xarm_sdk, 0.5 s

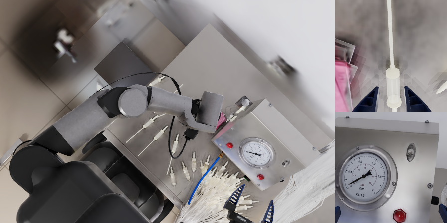R 338 -326 210, 93 25 -28, 26 -97 -1, 102. L 437 -9 28, 8 3 -100, -26 96 1, 26. Camera 287 50 1232, 4 3 -100, 70 -71 1
right.set_servo_cartesian([338.4, -326.0, 210.3, -178.1, -74.0, 13.1])
right.set_gripper_position(850)
left.set_servo_cartesian([437.4, -8.5, 28.0, 179.7, 4.9, -164.8])
left.set_gripper_position(218)

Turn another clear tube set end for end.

left.set_servo_cartesian([437.5, -7.2, 14.2, 179.6, 4.9, -164.7])
left.set_gripper_position(0)
